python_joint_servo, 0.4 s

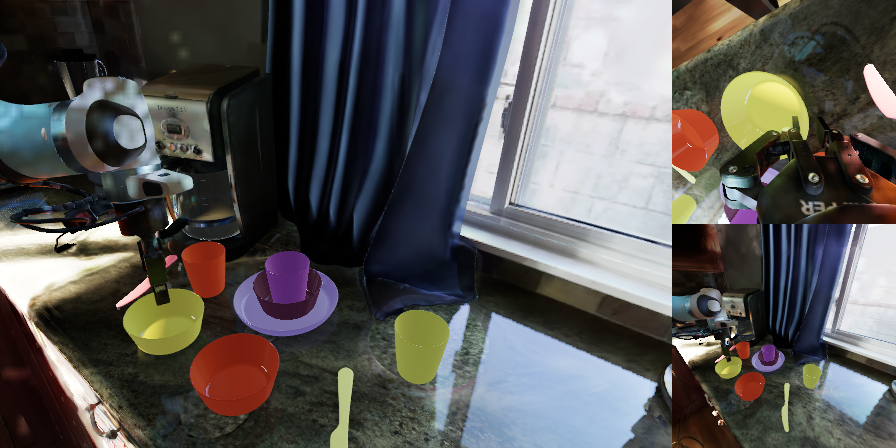R joints 6 8 20 -132 -17 128 59, 436 180 43, -9 -25 -97, 34 90 -26, 26. Camera 193 -407 481, 68 57 -47, 64 -76 1
arm.servo_j([0.110, 0.140, 0.357, -2.295, -0.295, 2.227, 1.025])
arm.gripper.move(0.026)

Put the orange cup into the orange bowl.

arm.servo_j([0.094, 0.026, 0.358, -2.287, -0.185, 2.180, 0.888])
